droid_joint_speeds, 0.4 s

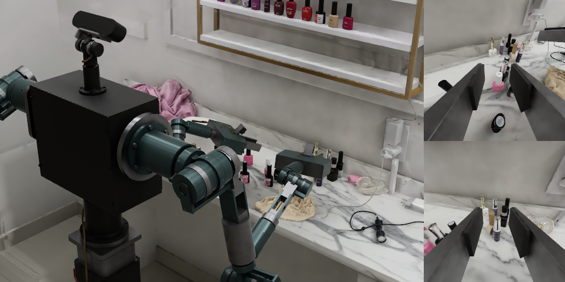R joints -84 83 87 -109 23 38 -14, 706 -245 131, 94 25 -21, 25 -97 -1, 32. L joints -111 -101 151 -91 27 57 -42, 645 -49 130, 80 -45 -39, -49 -87 0, 31. Torso joints 56. Base. Head 0 37. Camera -883 -1241 1061, 67 61 -43, 67 -74 0

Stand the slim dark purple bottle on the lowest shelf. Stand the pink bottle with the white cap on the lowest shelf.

[0.00, 0.00, 0.00, 0.00, 0.00, 0.00, 0.00, 0.61, 0.00, 0.00, 0.00, 0.00, 0.00, 0.00, 0.00, 0.61, 0.000, 0.020, -0.002, -0.004, 0.00, 0.00]
